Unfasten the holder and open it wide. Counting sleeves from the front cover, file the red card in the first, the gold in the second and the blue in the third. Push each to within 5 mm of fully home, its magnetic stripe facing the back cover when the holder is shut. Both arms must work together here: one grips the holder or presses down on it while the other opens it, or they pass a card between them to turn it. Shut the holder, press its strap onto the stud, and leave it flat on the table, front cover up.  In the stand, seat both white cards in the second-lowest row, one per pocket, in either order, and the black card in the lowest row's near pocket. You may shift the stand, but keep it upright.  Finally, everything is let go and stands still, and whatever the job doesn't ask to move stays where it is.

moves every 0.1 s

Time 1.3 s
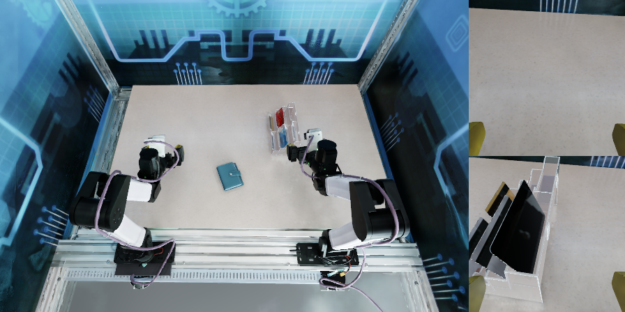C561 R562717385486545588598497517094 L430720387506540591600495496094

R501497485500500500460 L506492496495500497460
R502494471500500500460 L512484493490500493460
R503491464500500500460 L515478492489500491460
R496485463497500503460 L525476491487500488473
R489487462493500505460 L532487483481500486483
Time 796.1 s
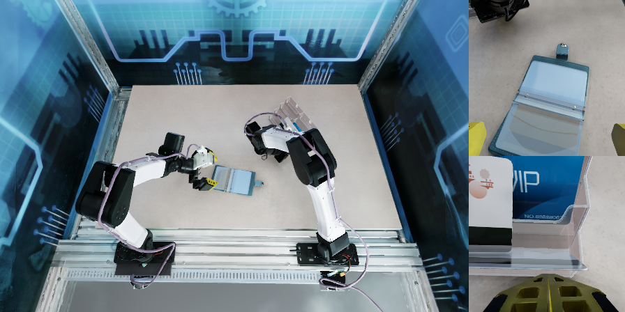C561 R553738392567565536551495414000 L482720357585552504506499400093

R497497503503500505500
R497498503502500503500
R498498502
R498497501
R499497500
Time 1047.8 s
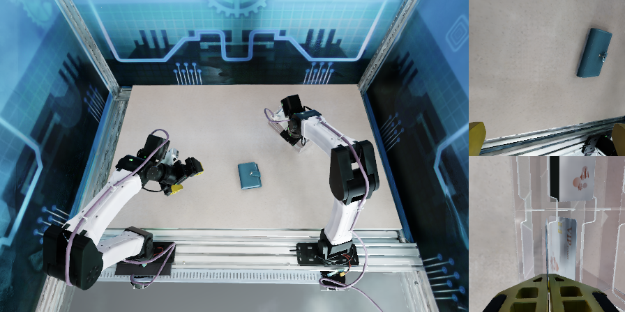C561 R556719397518588544570457557001 L461709343554582519576443531093

R500497500
R500498500
hold
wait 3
R496502497
R492503495499501500500
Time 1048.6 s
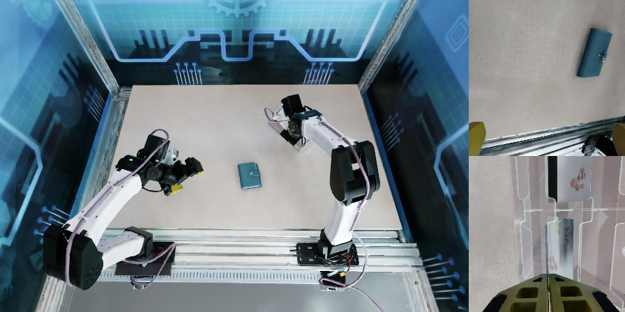C561 R556718397518588544570457557001 L461709343554582519576443531093

R493503495
R495502496
R495502496
R495502496
R496505497
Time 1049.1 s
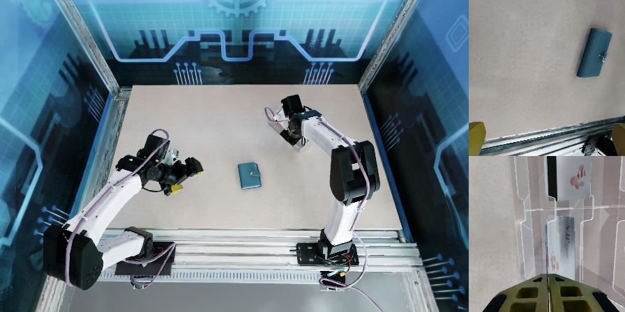C561 R556718396518588544572457555001 L461709343554582519576443531093

R496509498500499498500
R498512499
R499512501501500497500
R500511504502500497500
R500512505502500497500
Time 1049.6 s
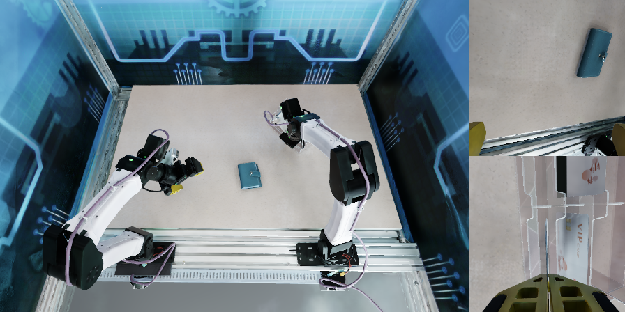C561 R556721395519588544571457555001 L461709343554582519576443531093

R501515505502500497500
R501516505502500496500
R501514504501500496500
R501515504500499496500
R501516504500499497500
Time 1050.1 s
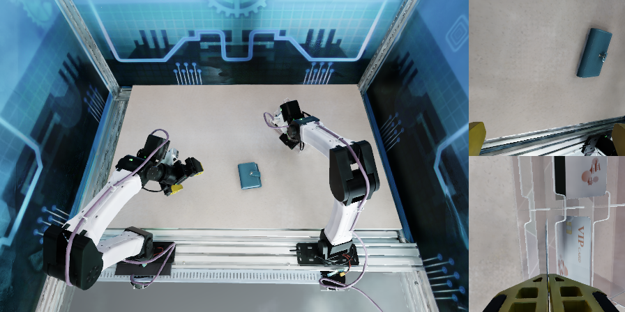C561 R556723396519586547572455554001 L461709343554582519576443531093

R501517502499499496500
R502519502498499496500
R502520503498499496500
R502520502498499496500
R502520501497499496500
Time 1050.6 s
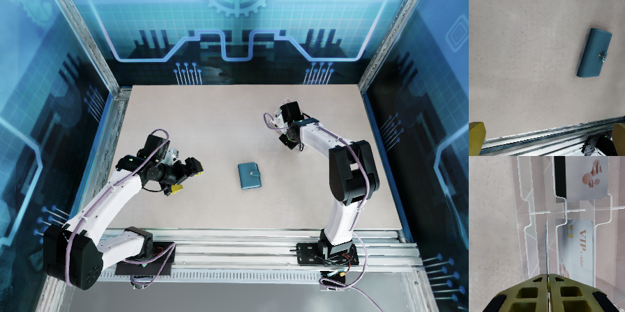C561 R556724397519586548572455553001 L461709343554582519576443531093

R502519500497499496500
R502517501497499496500
R503517501497499496500
R503517500497499496500
R502515500497499496500
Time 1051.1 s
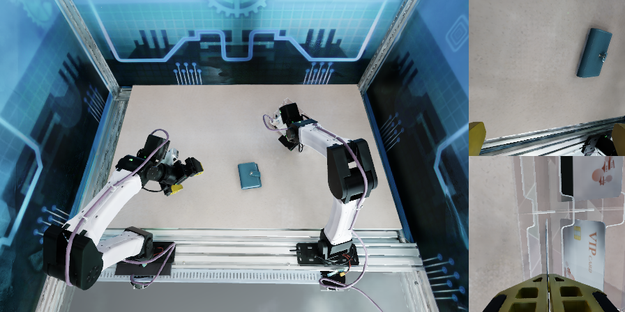C561 R556727397520586547571454554001 L461709343554582519576443531093

R502508500498499497500
R501502501
hold
hold
hold
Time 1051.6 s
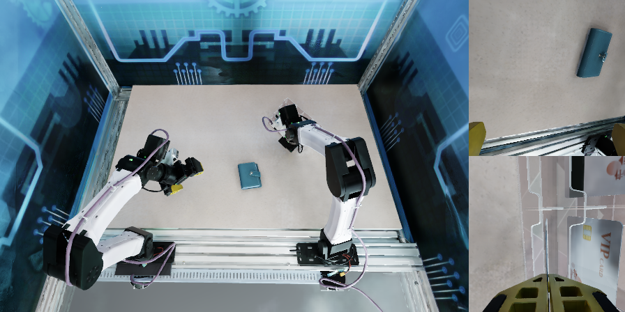C561 R557729396521586546569454555001 L461709343554582519576443531093

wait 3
R499500501500501500514
R499500501500501500514
R499500501500500501511
R498499501
R498498501
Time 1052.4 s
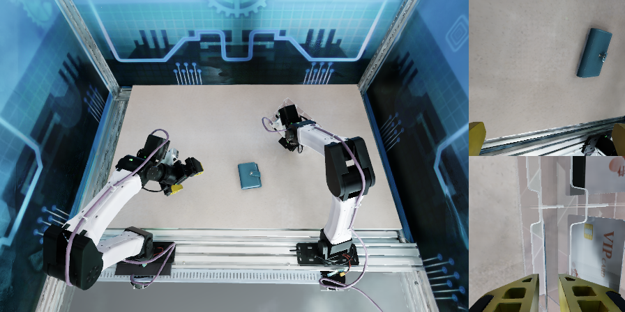C561 R557729396522586545569453555013 L461709343554582519576443531093

R498498501
R498498501
R498498501
R498498501
R498498501
R498498501
R499498501
R499498501
